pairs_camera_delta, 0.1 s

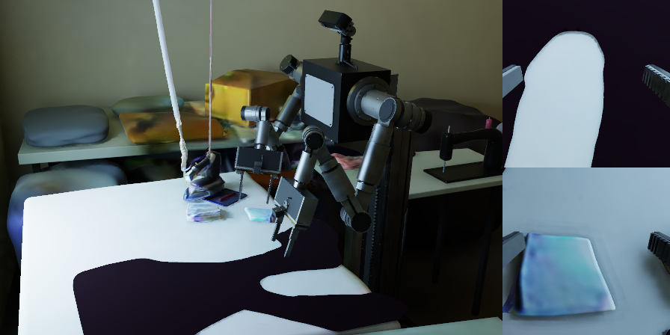R 9 107 1952, -14 98 -16, -99 -13 9, 92. L 83 214 1557, -28 93 24, -32 -33 89, 92. Camera 850, 0 -94 -34

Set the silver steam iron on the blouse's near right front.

R: position x=-55 y=-32 z=+4 rotation rx=+0.1 ry=+0.9 rz=+4.9 grip=+1 | L: position x=+0 y=+0 z=+0 rotation rx=-0.1 ry=+0.0 rz=+0.0
